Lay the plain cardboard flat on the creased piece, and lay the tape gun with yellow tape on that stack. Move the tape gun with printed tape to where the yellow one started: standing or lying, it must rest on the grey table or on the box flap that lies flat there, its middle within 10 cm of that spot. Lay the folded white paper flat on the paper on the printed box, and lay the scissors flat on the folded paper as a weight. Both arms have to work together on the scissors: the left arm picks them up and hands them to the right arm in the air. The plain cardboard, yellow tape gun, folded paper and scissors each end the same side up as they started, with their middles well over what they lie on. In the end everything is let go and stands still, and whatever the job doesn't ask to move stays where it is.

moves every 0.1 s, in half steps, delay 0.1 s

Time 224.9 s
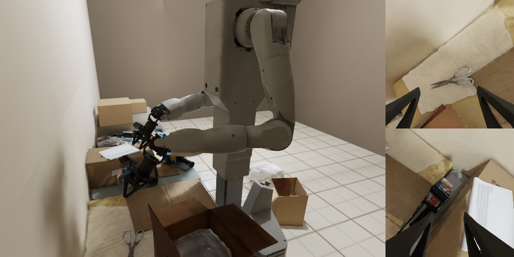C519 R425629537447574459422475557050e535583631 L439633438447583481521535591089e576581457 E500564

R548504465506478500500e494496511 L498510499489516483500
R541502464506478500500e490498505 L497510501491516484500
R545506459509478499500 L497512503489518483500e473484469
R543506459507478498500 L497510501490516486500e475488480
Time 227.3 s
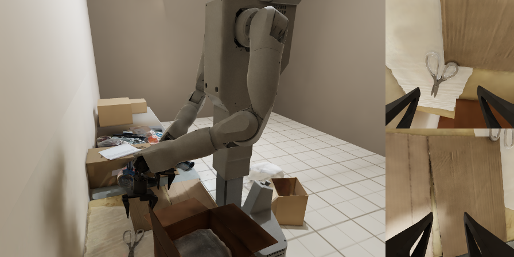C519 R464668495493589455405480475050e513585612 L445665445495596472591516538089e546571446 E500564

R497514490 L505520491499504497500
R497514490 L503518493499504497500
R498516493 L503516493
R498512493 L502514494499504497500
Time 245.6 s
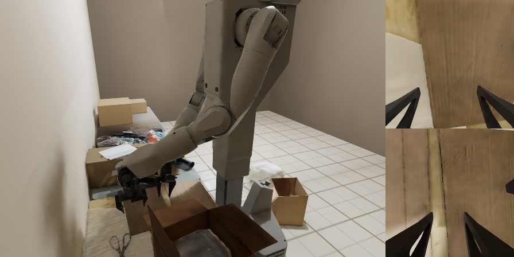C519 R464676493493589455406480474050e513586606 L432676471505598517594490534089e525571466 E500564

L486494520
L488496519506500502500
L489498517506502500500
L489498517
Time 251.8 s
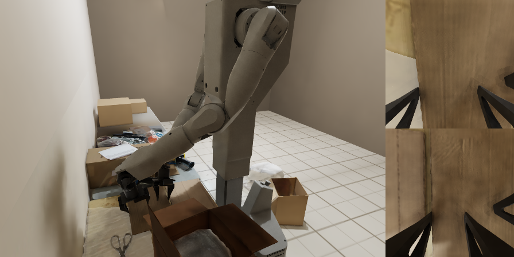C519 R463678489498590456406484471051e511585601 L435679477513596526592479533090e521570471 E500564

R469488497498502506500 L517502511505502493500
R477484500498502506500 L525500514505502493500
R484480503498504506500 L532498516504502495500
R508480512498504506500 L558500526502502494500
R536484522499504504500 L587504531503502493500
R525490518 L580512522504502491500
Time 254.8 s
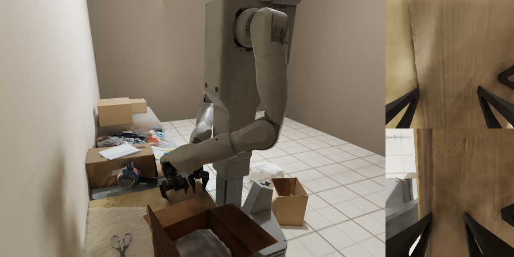C519 R508680507505591459404493473051e535585624 L480678496515596525594478527090e568581459 E500564

R473506498500502506500 L522512510502500494500
R470500495497504507500 L517506513
R470496495497504507500 L517504513504502495500
R470494495498504506500 L517502511504502495500
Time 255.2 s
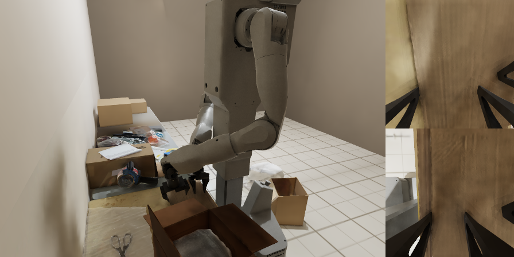C519 R509682507505591459404493473051e535585623 L480680496515596524594478527090e568581460 E500564

R472494496500504506500 L517502511504500495500
R472494496500502506500 L517502511505500493500
R471496498499502508500 L518502513505502493500
R474496496500502506500 L517502511502502494500
R474496496500502506500 L517500511502502494500
R474494496498502506500 L517500511502502494500
R474494496497502507500 L517500511504502495500
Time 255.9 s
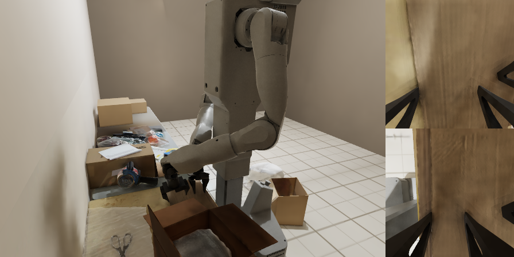C519 R509682507505591459404493473051e536585623 L480680496515596525594478527090e568581460 E500564

R474496496500502506500 L517502511504500495500
R477496500500502506539 L504502506503500493500
R477494498500502506539e485498505 L503502508505500493500e490500505
R487494499498502506524 L487500501
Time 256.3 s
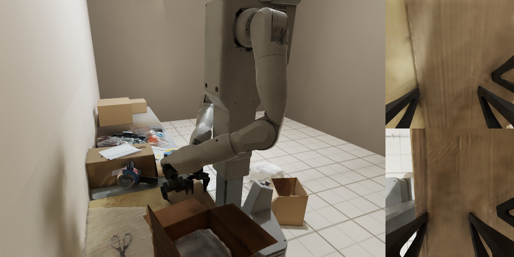C519 R507682507503591459404491474075e535585623 L481680496517595525593476527090e567581460 E500564

R497496501499500502505e484498509 L485498499e487500501
R507496503 L474498496
R504496506e481496510 L477498493e485498501
R513496505 L466494489
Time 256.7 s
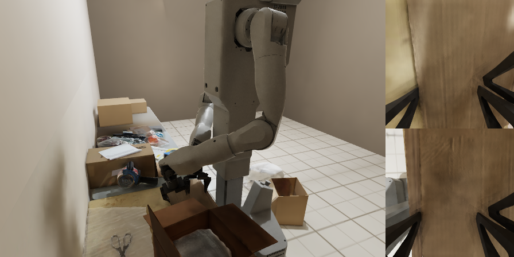C519 R506681506500591458404488475089e533585624 L481681497520594527593472526090e565582461 E500564

R509468510 L464464488498500506500
R509438510 L462436488497500507500
R490428539508486495500 L445412471494500511500
R468438573517476494500 L427408449490500515500
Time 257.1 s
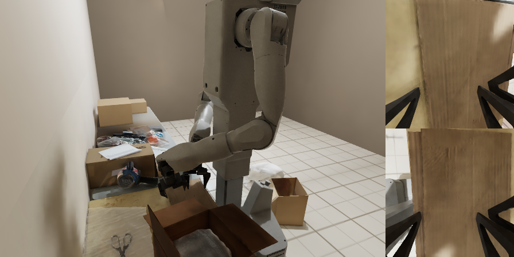C519 R506672506501591458404489474089e529584628 L478673498520594528593473525090e564581458 E500564

R441460587520476499500 L421422442488500519500
R428474582518482503500 L424436448491498518500
R450480571516482497500e447474538 L432448455492498516500
R480484546510486495500e476484525 L453464467494500511500
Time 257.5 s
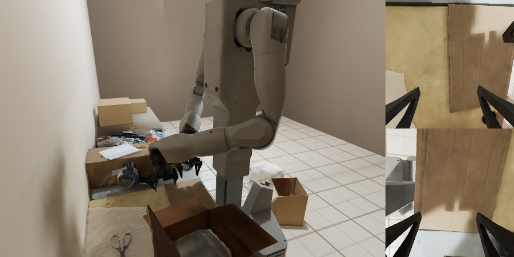C519 R494664522507595470409494460089e515578638 L466660489512597523595482526090e561577452 E500564

R493490547508488497500 L453462465494500511500
R497492563510484495500 L445456458491500514500
R489490581512482496500 L435448452490500515500
R473494567510490502500 L443456459493498512500
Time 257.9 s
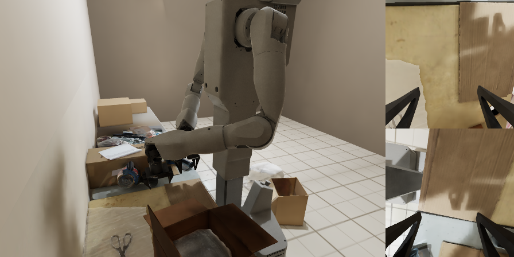C519 R494662530512596476413498450089e510575643 L460654485507598519596488526090e559576449 E500564

R478496564507492503500 L451460454493498512500
R499498570507488498500 L455460443493502512500
R506498579508486497500 L455458432491502512500
R502504569508492497500e502474539 L459464444494500511500
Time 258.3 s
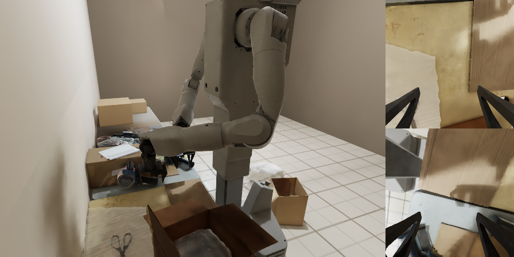C519 R488660541511597479417497444089e505569651 L453648477502599516596494526090e556573446 E500564

R499504570507492498500e504474540 L466468438495502509500
R504504574506490500500 L477474431495504507500
R518506584507488498500 L479474419493504506500
R515508574508492497500 L482480433494500504500
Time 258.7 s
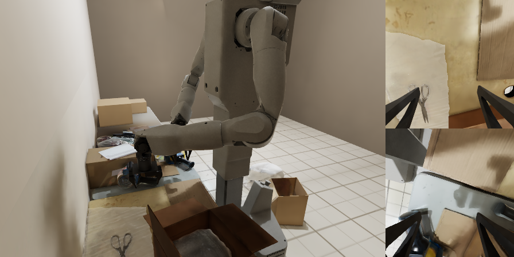C519 R485660553510598482420497440089e504564659 L449643467499599514597498523090e555570441 E500564

R505506570507492498500 L482480433496502505500
R505502572504490500500 L488480431498504506500
R506502581504490500500 L492482420496504505500
R509504572507494498500 L490486430494502504500
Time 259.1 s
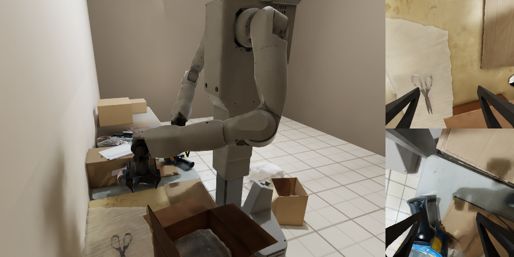C519 R484661565510598485424497435089e504557666 L449642456499599513598498521090e556568437 E500564

R508510574507494498500 L488484442
R510512570505492498500 L485484454499502504500
R512512571505492498500 L487484456
R509512567507494498500 L488486457497502503500
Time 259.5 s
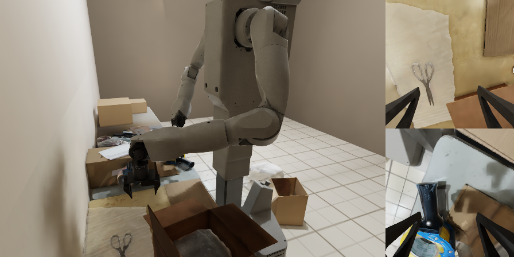C519 R483662577509599487427497431089e504551673 L450641446500599511598498519090e556565433 E500564

R509510548505496498500 L487486465
R510514536 L486488480
R513516533 L486488491
R515518534 L486488492
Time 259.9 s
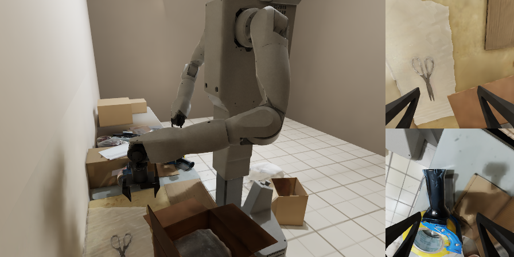C519 R482663584508599488429497430089e504547676 L450640441500599510598498519090e556564431 E500564

R515516529 L486490492
R513514528506500496500 L488492493
R514512526 L493494497
R514512525 L496496499
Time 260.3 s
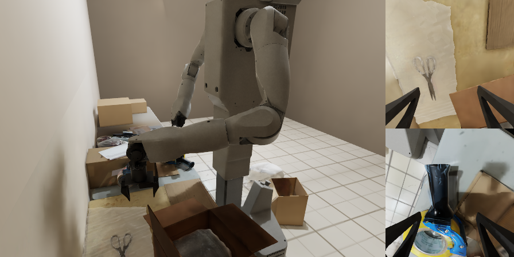C519 R482666587508599489429497430089e504547676 L449639441499599510598499519090e556564431 E500564

R516512525
R515510523
R516506519
R514504514
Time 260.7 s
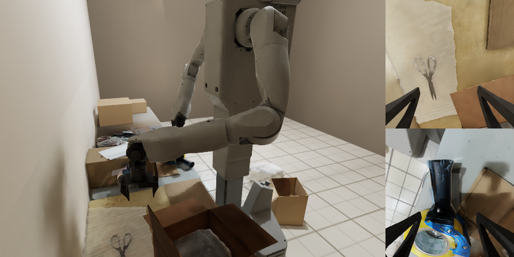C519 R482667589508599489429498429089e505547677 L449639441499599510598499519090e556564431 E500564

R515504512
R515504512
R515504512
R511502511
R508502507
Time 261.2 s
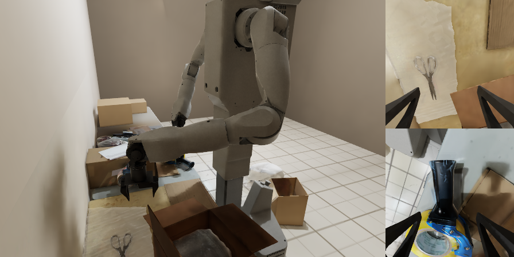C519 R483667590509599489429499430089e505546677 L449639441499599510598499519090e556564431 E500564

R503500503
hold
hold
R506520500500494500491
R510542502500488500491
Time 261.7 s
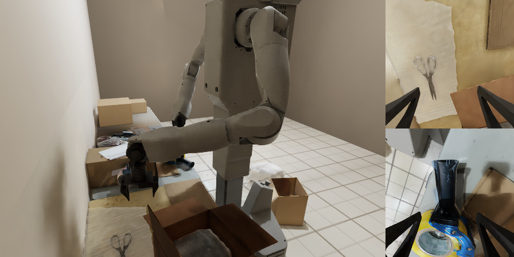C519 R484668591510599490430500429087e505547677 L449639441499599510598499519090e556564431 E500564

R504534501499492502495
R501526485
R495526485497496503500
R493530491
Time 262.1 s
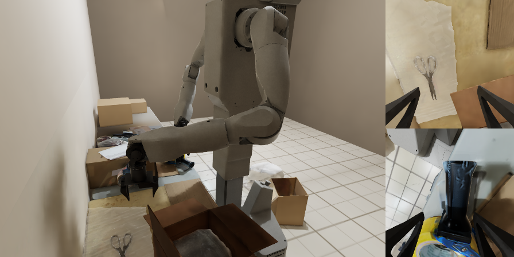C519 R487675593511599492433501426080e506549675 L449639441499599510598499519090e556564431 E500564

R493518489
R494514487
R492514488
R491516490
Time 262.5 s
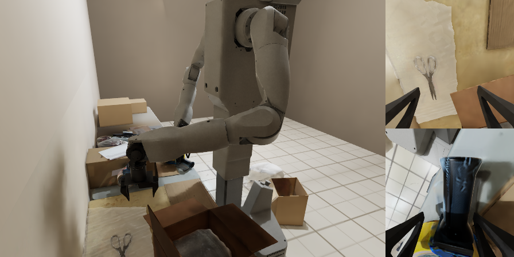C519 R487679593511599492434501425080e507552673 L449639441499599510598499519090e556564431 E500564

R493514489
R495514490
R493514489
R493510489
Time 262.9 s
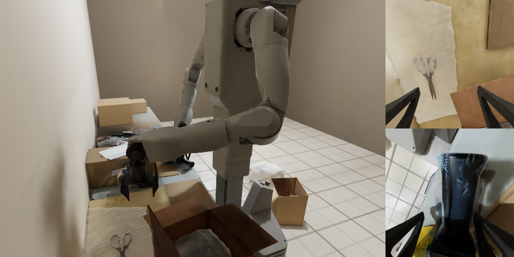C519 R487683593511599492434501425080e507553672 L449639441499599510598499519090e556564431 E500564

R493502489
R493498491
R493498491
R493498491
R493498491
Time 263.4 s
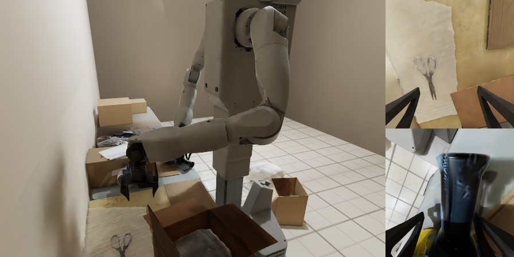C519 R487684593511599492434501425080e507554671 L449639441499599510598499519090e556564431 E500564

R495498492
R498498495
R497500497
R498500499
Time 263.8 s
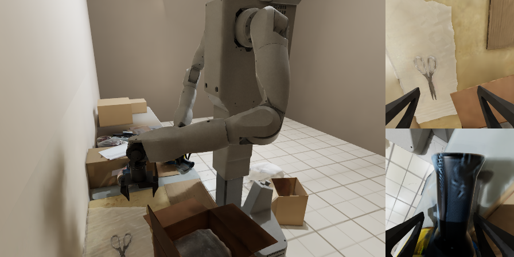C519 R486683592510599491434500425080e507554671 L449639441499599510598499519090e556564431 E500564

hold
R500500500500500500460
R500500500500500500460
R500500500500500500460
R501500503501500498460
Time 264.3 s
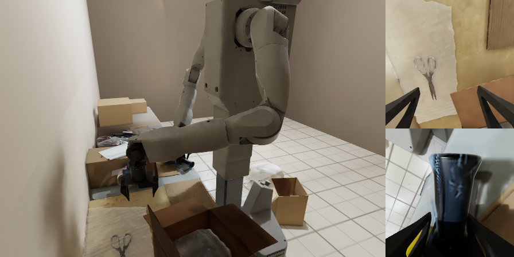C519 R486683592510599491434500425056e507554671 L449639441499599510598499519090e556564431 E500564

R502500501501500498460
R500500500500500500460
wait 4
R501470498
R499442497
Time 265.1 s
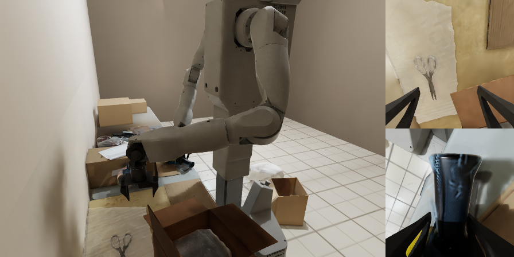C519 R486683592510599491434500425056e507554671 L449639441499599510598499519090e556564431 E500564

R505418470500502500490
R498414450
R500444427499506502490
R502472415497506503490
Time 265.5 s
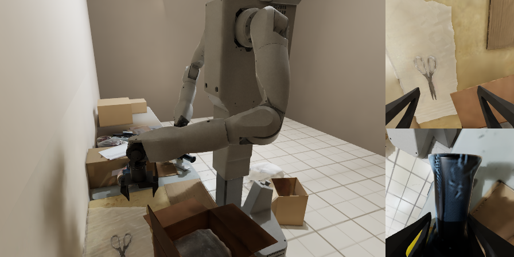C519 R488671587512599493433502426056e506551673 L449639441499599510598499519090e556564431 E500564

R506488410497506503490
R506490438
R505492442
R501492436499504502490
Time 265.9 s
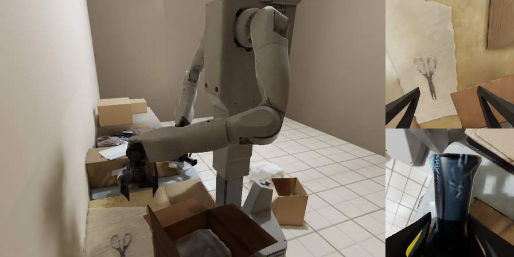C519 R490669572511599490431501428056e506558667 L449639441499599510598499519090e556564431 E500564

R499494425499506502490
R501492436
R506490434497502501490
R506492434500504500490
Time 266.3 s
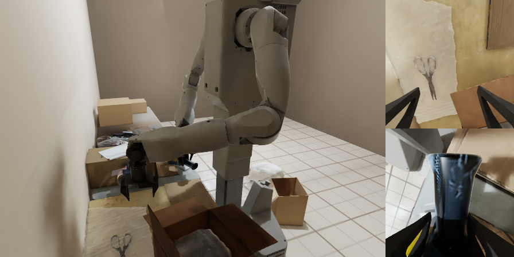C519 R491669561511599490429501430056e506564659 L449639441499599510598499519090e556564431 E500564

R501494423499506502490
R499490435497504503490
R504488433497504501490
R506492432
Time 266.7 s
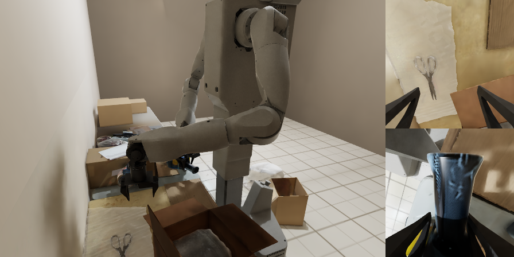C519 R493669550511599490427501432056e506569651 L449639441499599510598499519090e556564431 E500564

R503496424499506502490
R500490438497504503490e509524459
R504486433496504500490
R508492433
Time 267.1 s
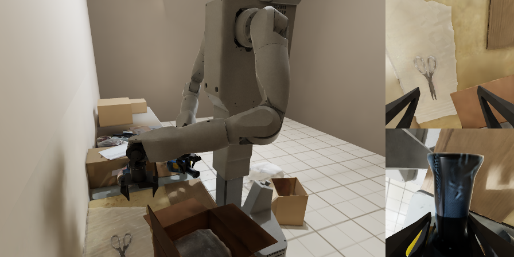C519 R493669538510599490425501434056e507574642 L449639441499599510598499519090e556564431 E500564

R510496427500506500490
R504490439
R503484430497504503490
R503488430
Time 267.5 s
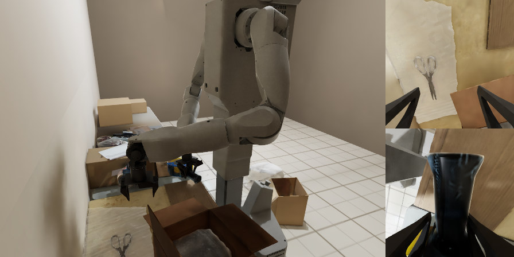C519 R495670528510599490423501436056e508578633 L449639441499599510598499519090e556564431 E500564

R503492424499506502490e518524434
R505486436e523520451
R511486431496504500490
R517494432499504497490
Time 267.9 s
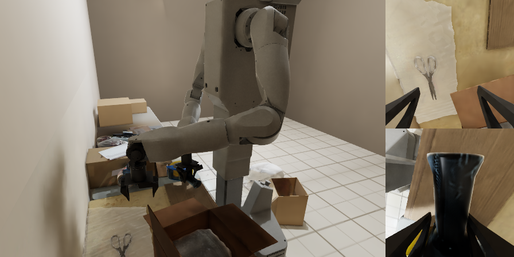C519 R495669516508599489422500438056e510582623 L449639441499599510598499519090e556564431 E500564

R512498428501506498490
R502486439
R501480430497504503490e523512445
R502488428499506504490e528514436
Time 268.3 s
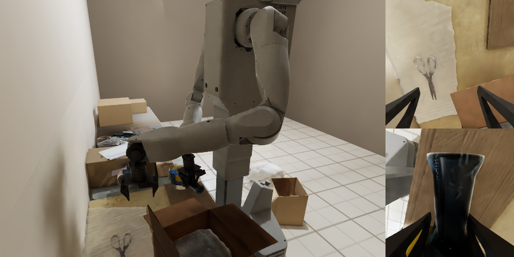C519 R498670505509599490420501440056e512585613 L449639441499599510598499519090e556564431 E500564

R511494421497506501490
R524488436
R515498450496502499490
R500510461e527506457
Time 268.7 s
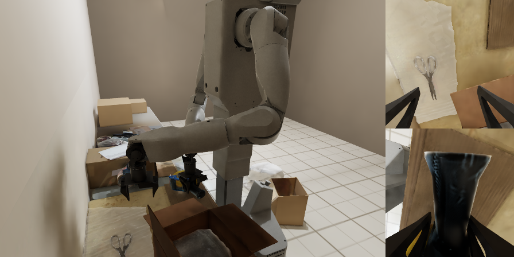C519 R500670494509599489419501441056e516586602 L449639441499599510598499519090e556564431 E500564

R493516467499504502490e531504458
R504506474
R516504480
R509510486
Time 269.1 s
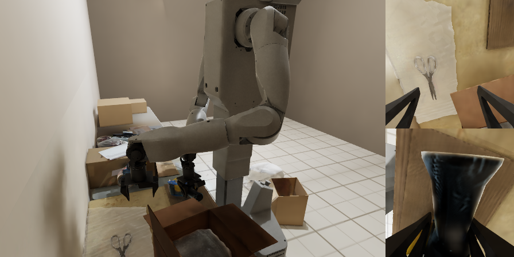C519 R497673491507599490417500444055e519587596 L449639441499599510598499519090e556564431 E500564

R507514492
R505512493e523502490
R501510496e523502490
R503512497
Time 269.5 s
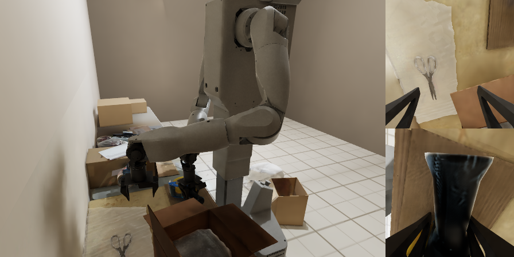C519 R498676489508599489418501443055e521587594 L449639441499599510598499519090e556564431 E500564

R507514498
R505510498
R501504496
hold
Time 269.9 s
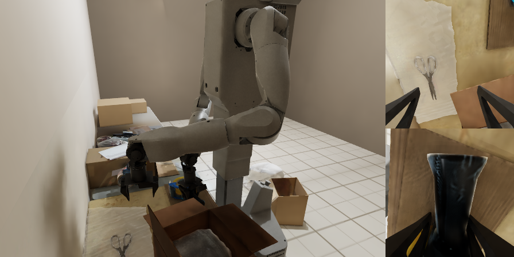C519 R499678489508599489418501443055e523587593 L449639441499599510598499519090e556564431 E500564

hold
hold
R500498500500502500518
R500498500500502500518
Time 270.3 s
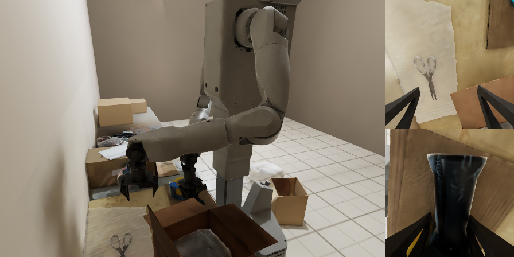C519 R499678489508599489418501443055e523587593 L449639441499599510598499519090e556564431 E500564

R500500500500500500516
R504500500
hold
hold
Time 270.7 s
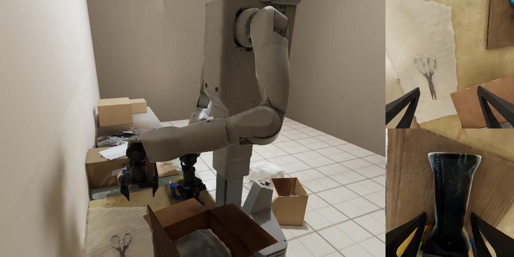C519 R498678489508599489417500444071e523587593 L449639441499599510598499519090e556564431 E500564

hold
R502468501
R500436500
R493404512
R483396534500500504500
R467434560499500508500e495498569
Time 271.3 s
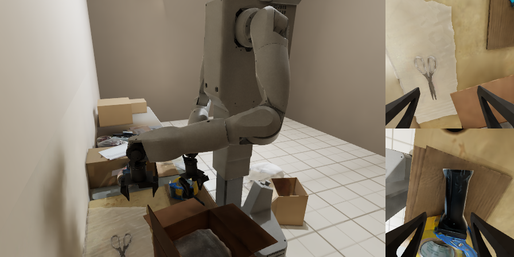C519 R501664489510599488418501443071e522587598 L449639441499599510598499519090e556564431 E500564

R457472574499500508500e512498569
R473496584502502505500
R505506566
R494506560502498501500
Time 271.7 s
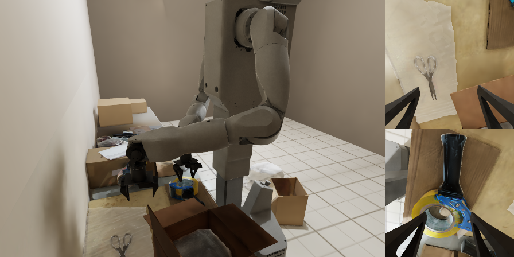C519 R493657501504599488417496444071e521587610 L449639441499599510598499519090e556564431 E500564

R480502565500500504500e520494555
R474498574e523492562
R487508563501500503500
R493512564501498503500
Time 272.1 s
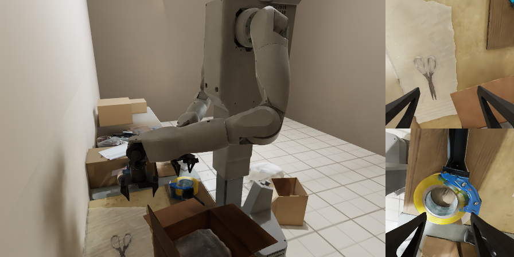C519 R489656512501599487417494444071e524585620 L449639441499599510598499519090e556564431 E500564

R485506569
R478500575500500504500
R478504564502500505500e512486547
R482506564502500505500e514486548
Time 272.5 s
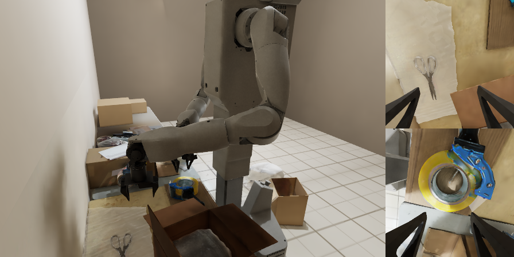C519 R486657524499599487418492444071e525583630 L449639441499599510598499519090e556564431 E500564

R487504563
R484502571499498504500
R484506565
R481506568502500505500
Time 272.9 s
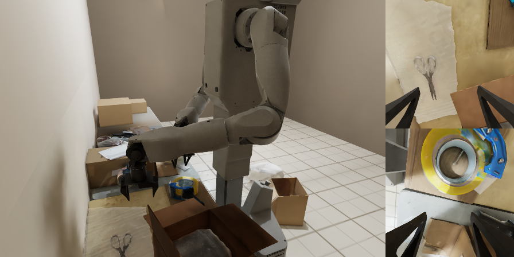C519 R482657535497599486418490444071e527580639 L449639441499599510598499519090e556564431 E500564

R479500567
R481500572500498504500
R487504562
R484504565503500503500
